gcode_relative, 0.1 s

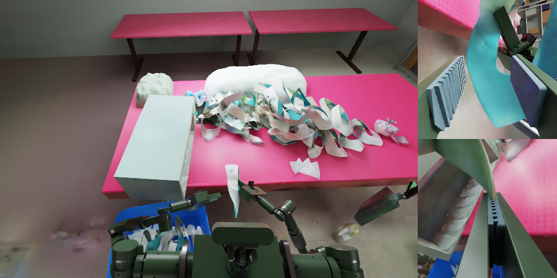R 441 -65 139, 76 61 -23, 34 -67 -65, 0. L 338 56 156, 39 -86 -34, -5 -39 92, 40. Camera -101 76 1132, 65 2 -76, 2 -100 -1

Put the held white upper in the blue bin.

T1 G91 G1 X0.0 Y0.0 Z0.0 A0.0 B0.0 C0.0 S0.0
T2 G91 G1 X2.4 Y-3.5 Z18.1 A-3.5 B0.0 C1.1 S39.5
